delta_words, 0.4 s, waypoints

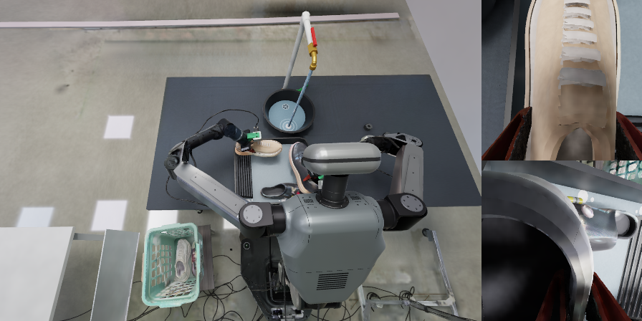R 327 1018 300, -45 86 -23, -86 -49 -13, 10. L 64 1024 478, 54 84 1, 3 0 -100, 54. Camera 1166, 0 93 36, 100 0 0

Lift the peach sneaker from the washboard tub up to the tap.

R tipaway 0 close 10 L up 4 away 4 tipaway 1 ccw 1 close 39
